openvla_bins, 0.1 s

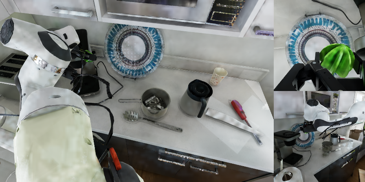R -223 -164 701, 32 -3 95, -89 -34 29, 58. Camera 798, 0 -64 -77

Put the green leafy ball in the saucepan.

134 130 130 125 128 129 53
